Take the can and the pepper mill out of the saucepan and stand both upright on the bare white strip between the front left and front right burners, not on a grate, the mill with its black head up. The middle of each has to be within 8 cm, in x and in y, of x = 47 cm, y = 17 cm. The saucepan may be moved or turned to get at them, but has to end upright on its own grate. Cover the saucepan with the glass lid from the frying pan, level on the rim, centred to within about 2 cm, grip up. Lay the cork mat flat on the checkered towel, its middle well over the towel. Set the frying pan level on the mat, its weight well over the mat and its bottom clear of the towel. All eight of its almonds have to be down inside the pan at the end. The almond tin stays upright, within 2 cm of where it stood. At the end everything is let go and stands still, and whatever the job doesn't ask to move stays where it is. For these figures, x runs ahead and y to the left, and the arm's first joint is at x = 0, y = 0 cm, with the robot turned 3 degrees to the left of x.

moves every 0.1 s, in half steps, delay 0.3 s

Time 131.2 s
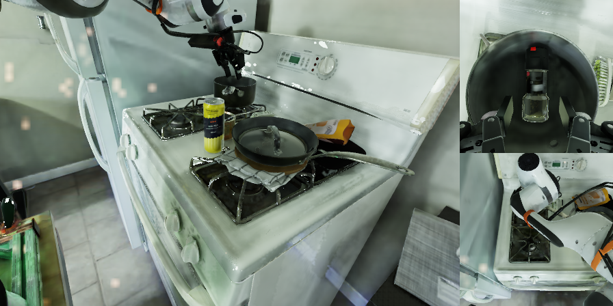C532 R507555466530593521568494427056e435491345

R530566531
R527554530506498498500
R525542528506498498500
R519528524506498498500
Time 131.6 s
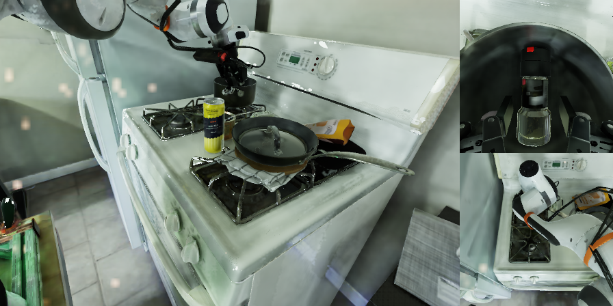C532 R510566468530594519567494426056e437498348

R516516520506496498500
R513508517506496498500
R510502514506496498500
R508498512503496497500
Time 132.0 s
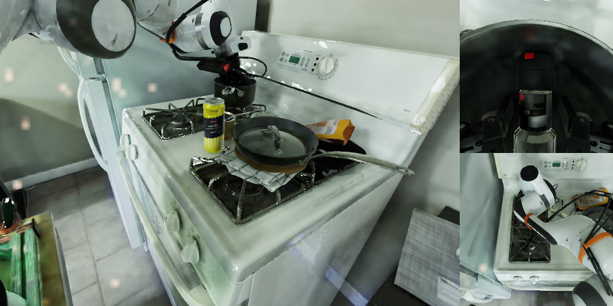C532 R512573470530594519567494426056e439503351

R507498510504496499500
R507498510504496499460
R507500508504496499460
R506502507504496499460
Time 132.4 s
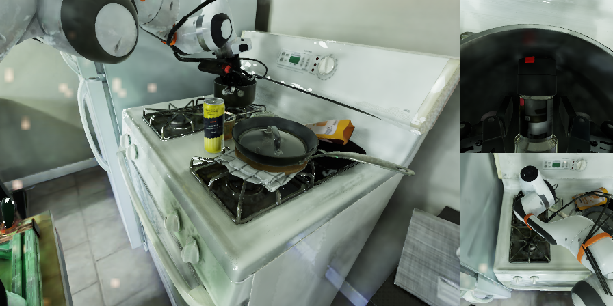C532 R513574471530593520567494426056e439505351

R504502505502496499460
R503502503502498499460
R503502503502498499460
hold
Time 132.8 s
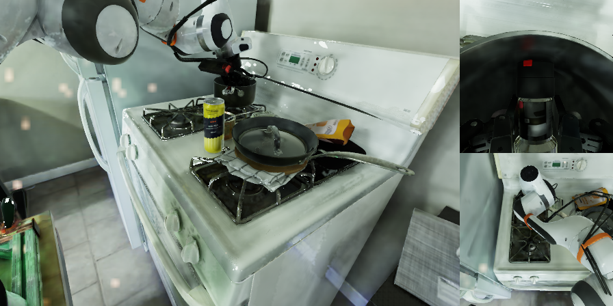C532 R513574471530593521567494426041e439506351

hold
hold
hold
R497490497
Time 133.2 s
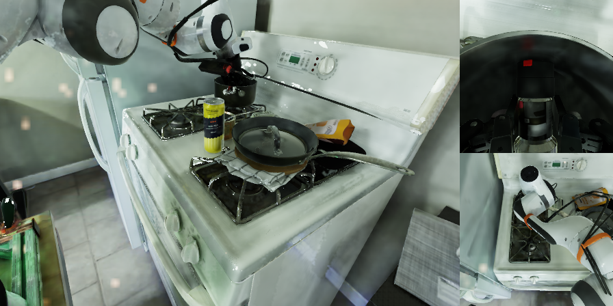C532 R514574472531593522568494427041e439506351

R495476497
R488444495
R483414492
R477378486
R470354475
R465358466495502504490
R464372463493502504490
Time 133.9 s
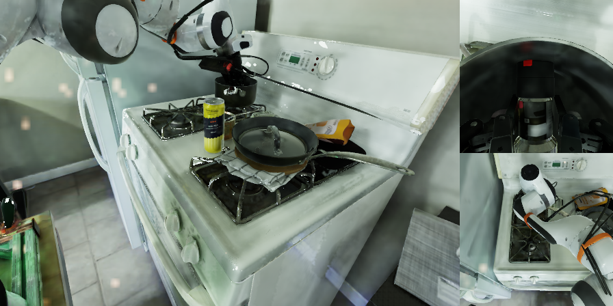C532 R514570473531592523568496427041e439505351

R468414468493500504490
R474452474493500504490
R477478479493500504490
R478490481493500504490
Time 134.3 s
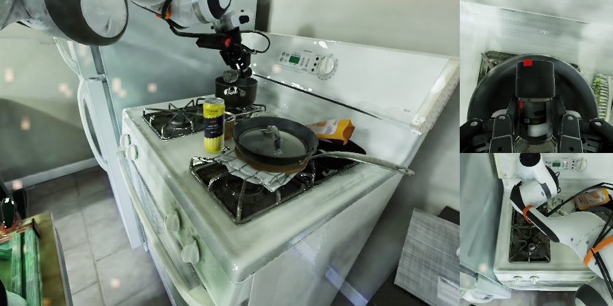C532 R513553472532592524568496427041e437499349

R479490483493500504490
R479490483493500504490
R481488485
R485484490
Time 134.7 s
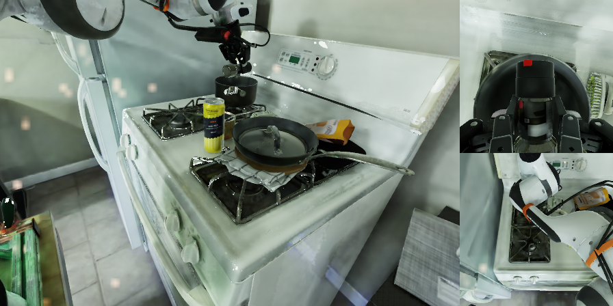C532 R512548471532592524568496427041e436497348

R491486492
R496492495
R499500496
R499506498
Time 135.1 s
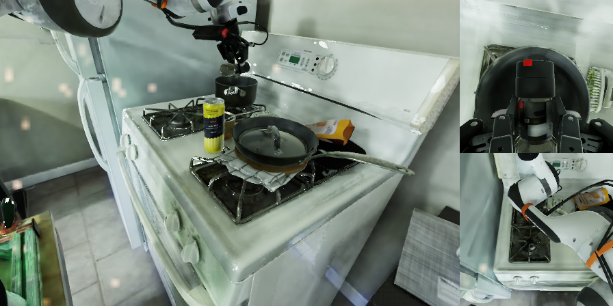C532 R510548469530593522568495427041e436496348

R499508498
R502504499
hold
R502498501
